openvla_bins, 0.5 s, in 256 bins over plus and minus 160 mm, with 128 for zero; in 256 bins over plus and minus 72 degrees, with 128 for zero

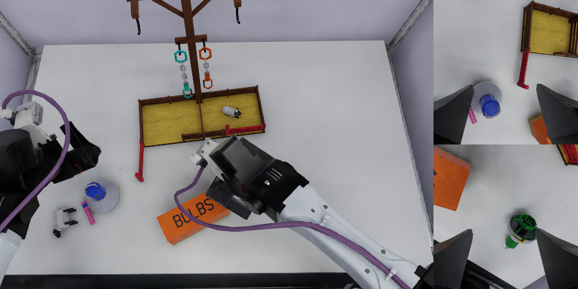R 76 89 763, -13 -1 99, 54 -84 7, 87. L -309 22 757, 7 -46 88, 92 -31 -23, 87. Camera 899, -2 -37 -93

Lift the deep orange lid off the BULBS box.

59 157 134 111 125 66 255 128 128 128 128 128 128 255
